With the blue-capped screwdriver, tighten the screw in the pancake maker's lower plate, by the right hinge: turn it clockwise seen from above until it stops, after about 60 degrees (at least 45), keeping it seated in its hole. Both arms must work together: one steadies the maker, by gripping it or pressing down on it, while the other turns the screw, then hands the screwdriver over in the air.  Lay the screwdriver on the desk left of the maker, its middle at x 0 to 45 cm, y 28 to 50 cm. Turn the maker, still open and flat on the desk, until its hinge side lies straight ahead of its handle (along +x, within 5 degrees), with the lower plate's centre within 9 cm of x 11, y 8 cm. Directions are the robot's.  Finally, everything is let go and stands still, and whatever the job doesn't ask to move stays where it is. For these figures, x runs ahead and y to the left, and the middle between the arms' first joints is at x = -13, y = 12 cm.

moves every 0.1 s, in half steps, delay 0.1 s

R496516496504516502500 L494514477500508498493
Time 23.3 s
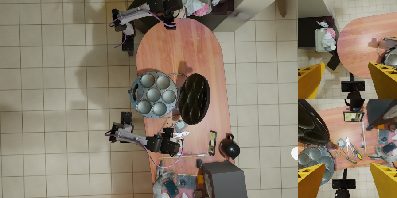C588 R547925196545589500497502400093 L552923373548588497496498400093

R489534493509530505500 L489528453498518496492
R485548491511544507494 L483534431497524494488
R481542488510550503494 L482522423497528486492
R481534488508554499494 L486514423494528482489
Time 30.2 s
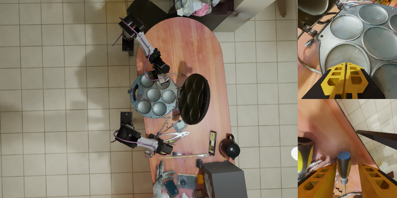C588 R524998187497600501413497549026 L539984284526571435407500464000

R518500498497500494475 L492522517
R516500496497500494475 L492522517
R516500496497500494475 L494522517
R516500496497500494490 L494522517
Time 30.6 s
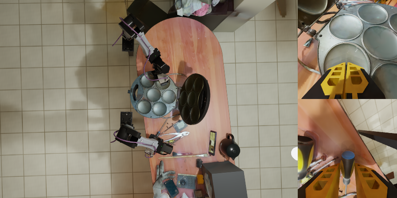C588 R524998187497600501413497549026 L539984284525570434407500464000

R516500496497500494490 L494520517505498506500
R516500496497500494490 L494520517507498505500
R516500496497500494490 L494520517507496505500
R516500496497500494490 L494520517507496505500
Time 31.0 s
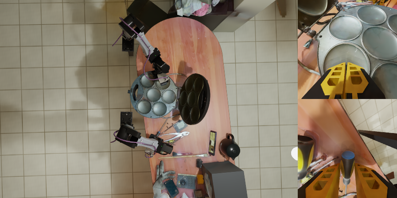C588 R525998187497600501413497549026 L539984284525569433406500465000

R514500497497500494490 L494520517509496505500
R514500497497500494490 L494520519509496505500
R514500497497500494490 L494520519509496507500
R514500495497500494490 L494520517509496507500
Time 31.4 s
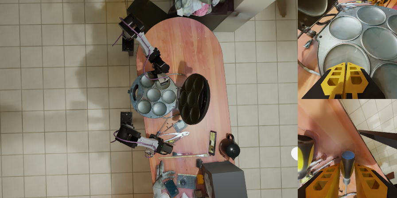C588 R525998187497600501413498549026 L539984284525569432406500465000

R512500497 L494520517509496507500
R512500497 L494520519509496507500
R512500497 L496518517509496505500
R514460497495494492490 L495516515509496505500
R516420498493490487490 L495516515509496505500
R526398497486480477490 L495516515509496505500
R524388500481472470490 L495516515507496505500
R513400505479464472490 L495516515509496505500
R504412504478462478490 L495516515509496505500
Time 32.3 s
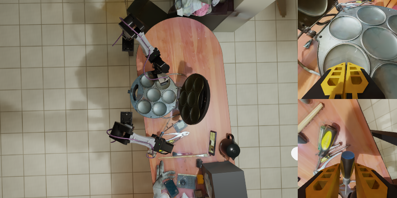C588 R531984188517598493409518538026 L539984284525569432406500465000

R506414501476462476490 L495516515509496505500
R512410497473460474490 L495518515509496505500
R516404494471460471490 L495518515509496505500
R520400494469460469490 L495516515507496505500
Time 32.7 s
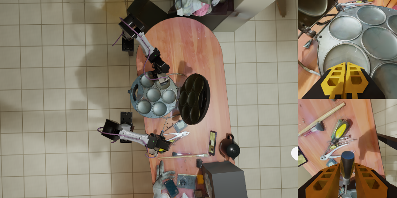C588 R533976190530595490407531521026 L539984284525569432406500465000

R520400496469460467490 L495516515507496505500
R522400496467460467490 L495518515509496505500
R522398496468462465490 L495518515509496505500
R526396497468460463490 L495516515509496505500
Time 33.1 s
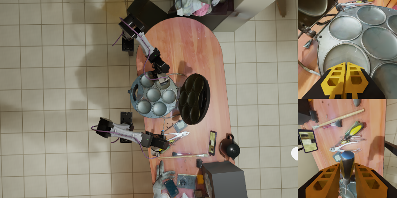C588 R535964190546588486411546498026 L539984284525569432406500465000

R528392499468460459490 L495518515509496505500
R532388501470458457490 L495516515507496505500
R539384504469458453490 L495516515509496505500
R541382504469458449490 L495516515509496505500
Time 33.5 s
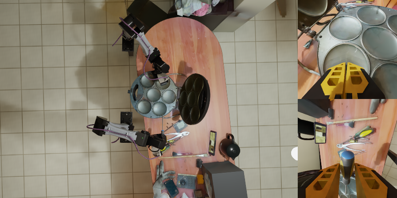C588 R537957192557581487418554480026 L539984284525569432406500465000

R541382506469458447490 L495516515509496505500
R537382508466458445490 L495516515509496505500
R538384514466458443490 L495516515509496505500
R536388517466458443490 L495518515509496505500
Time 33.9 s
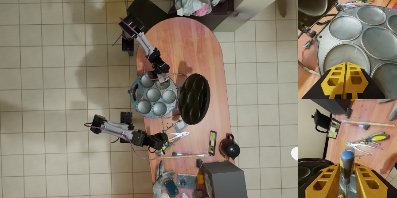C588 R541948194572569492434564461026 L539984284525569432406500465000

R532396521466458443490 L495516515507496505500
R528406523466458445490 L495516515507496505500
R525418530466458445490 L495516515509496505500
R523422532466458445490 L495516515509496505500
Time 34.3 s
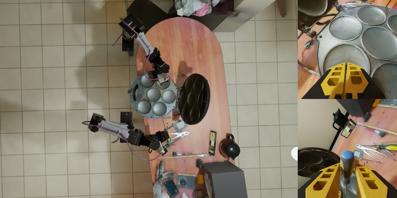C588 R544941198584555501455570444026 L539984284525569432406500465000

R522424536466458443490 L495516515509496505500
R520422538466458441490 L495516515509496505500
R518424542466458441490 L495518515509496505500
R515424547464458439490 L496516517509496505500
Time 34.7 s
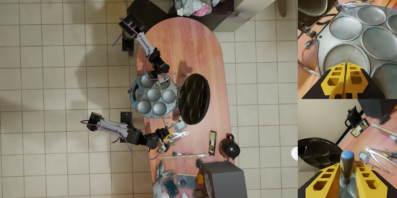C588 R546939203590541514478570432026 L539984284525569432406500465000

R513428551464458437490 L495516515509496505500
R510432557464458437490 L495516515509496505500
R506434562465458435490 L495518515509496505500
R504434564465458435490 L495516515507496505500
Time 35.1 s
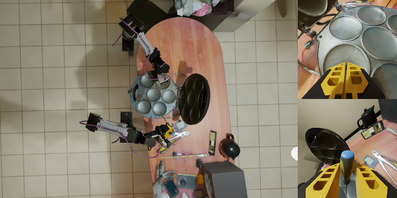C588 R548939211592528528503565424026 L539984284525569432406500465000

R502434564465458433490 L495516515509496505500
R500432564465458433490 L495516515509496505500
R500434562465460431490 L495516515509496505500
R498436562467460433490 L495516515507496505500
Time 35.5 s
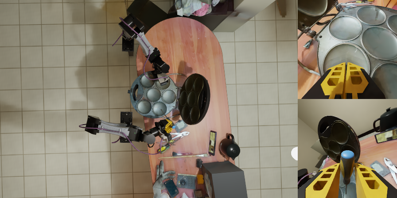C588 R549939220589515544530554421026 L539984284525569432406500465000

R498440560467460433490 L495516515509496505500
R498446560469462435490 L495516515509496505500
R494446561469462433490 L495516515509496505500
R492446561469462431490 L495516515509496505500
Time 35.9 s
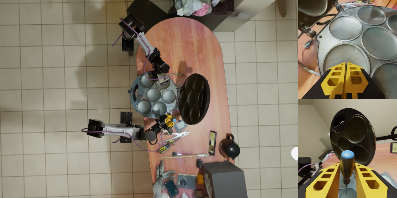C588 R550940230580506560553540425026 L539984284525569432406500465000

R490442541476472440490 L495516515509496505500
R490442537478474442490 L495516515509496505500
R489448535478476444490 L495516515507496505500
R490454537479474446490 L495516515507496505500
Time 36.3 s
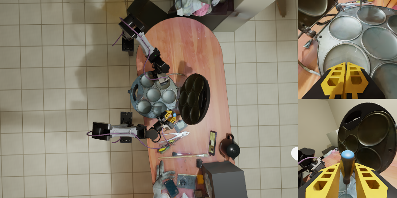C588 R551940236571499570568525431026 L539984284525569432406500465000

R495462527481478452490 L495516515509496505500
R495464515485482453490 L495516515509496505500
R499466508486484457490 L495516515509496505500
R499468506488484457490 L495516515509496505500
